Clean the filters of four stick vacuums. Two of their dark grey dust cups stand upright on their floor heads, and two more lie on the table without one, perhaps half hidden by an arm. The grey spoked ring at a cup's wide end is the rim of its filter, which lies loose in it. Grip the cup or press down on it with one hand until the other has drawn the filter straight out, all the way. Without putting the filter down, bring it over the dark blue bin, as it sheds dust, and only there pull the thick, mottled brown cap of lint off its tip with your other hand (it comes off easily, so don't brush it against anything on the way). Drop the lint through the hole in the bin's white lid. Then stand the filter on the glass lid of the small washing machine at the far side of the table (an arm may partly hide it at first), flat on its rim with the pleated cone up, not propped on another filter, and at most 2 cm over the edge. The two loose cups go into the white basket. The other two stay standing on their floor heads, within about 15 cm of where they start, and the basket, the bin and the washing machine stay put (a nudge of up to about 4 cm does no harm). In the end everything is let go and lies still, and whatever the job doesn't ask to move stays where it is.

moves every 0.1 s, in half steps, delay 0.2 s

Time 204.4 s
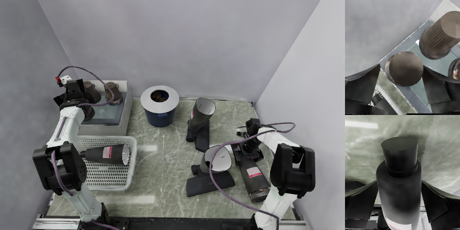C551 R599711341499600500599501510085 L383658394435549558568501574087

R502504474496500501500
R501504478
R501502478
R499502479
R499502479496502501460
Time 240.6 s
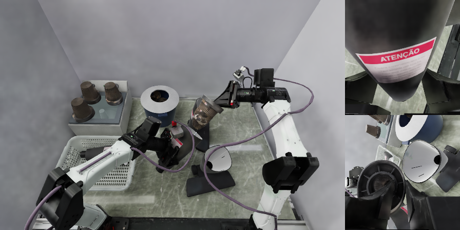C551 R549634379420542543557575532024 L507676335578562514536475410082

R441432512518506498490
R414446540527516493490 L494506496
R400446566539524489490 L490512491
R407446593553534488490 L470522481498496501490
R420446612560542490490 L451532472494490502490
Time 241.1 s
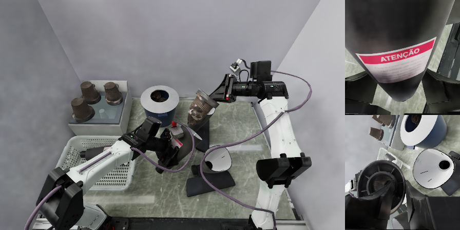C551 R540626380422542546559572536024 L507676335577562513536475410082

R431454627565550493490 L428524474485472505490
R437464631566554495490 L414506489479456505490
R440468630566556497490 L405492500472438510490
R441462625568556500490 L397494501465428514490
R454462615563552504490 L394502498460422518490
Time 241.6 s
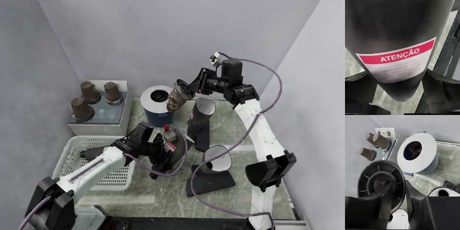C551 R520624394435532569572554543024 L498678331575564517545469416082

R468476604556550504490 L392504494456418519490
R488486584544540504490 L391502495456414519490
R503484566535534503490 L391496497458412519490
R514476548527524504490 L392488499461412517490
R519474536520518504490 L392486499464412519490
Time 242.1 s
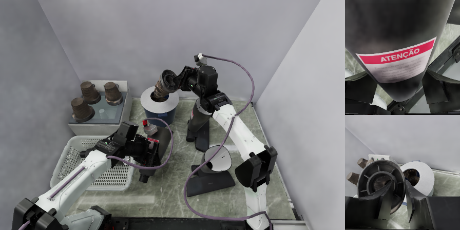C551 R507624407452511587581543540024 L482675331560574531576459450082

R513480527515512501490 L390492493464410519490
R510490524511508501490 L389498489462410519490
R508494523510506499490 L389504485463410521490
R507494521511506501490 L388506481463410521490
R506494519508506499490 L387510479465410522490
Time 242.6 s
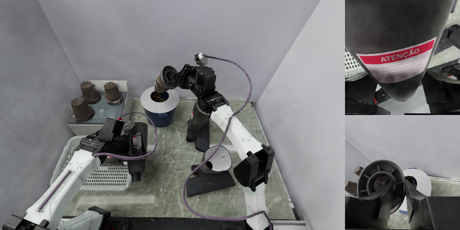C551 R508621409457505590583541537024 L465671331536585538592460501082

R506492513506504500490 L386516475465410522490
R507490508 L387522473464410525490
R505486503 L389524470464412525490
R506480500 L390528468463412527490
R504480499 L389532466461412528490
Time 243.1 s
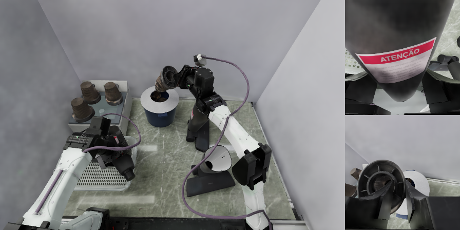C551 R508623412459504591585539536024 L448672329511593534581472551082

R503484497 L390538461461412528490
R501492497 L391540459461412528490
L394548454461414528490
L397554450460416531490
L411568450463430527490
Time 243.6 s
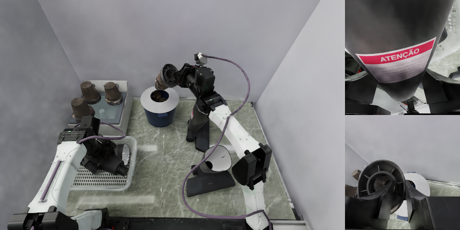C551 R508621412459501591584539537024 L431676327490598516548491587082

L426582449464440525490
L448594452469460521490
L461596465476474517490
L469592477484486516490
L473588482488490515490
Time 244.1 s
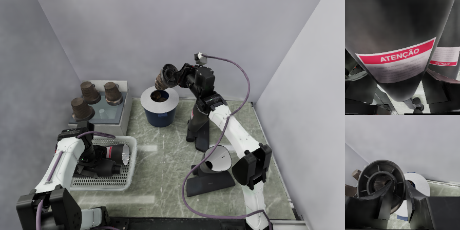C551 R508621412459501591584539537024 L421687323480598496514507599082

L473580482488492515490
L472572480488494515490
L473562477487496513490
L475552475487496513490
L475542470486496513490
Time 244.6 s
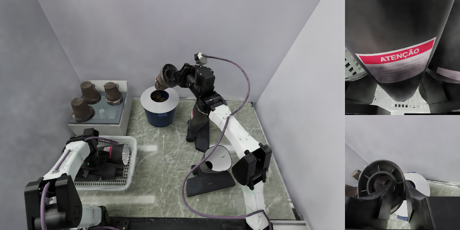C551 R508621412459501591584539537024 L420701324480598495511507599082

L475534470486496513490
L475528470486496513490
L477524470486496513490
L476522468485496511490
L476522466485496511490
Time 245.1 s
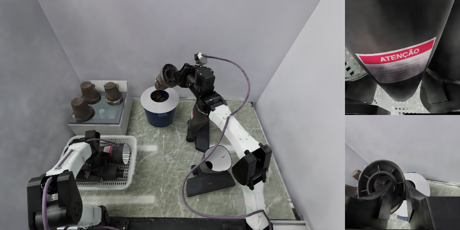C551 R508621412459501591584539537024 L420704325479598496511507599082

L478522465485496511490
L479518469485496511490
L485508475489498510490
L490500482492498507490
L494498487495498504490
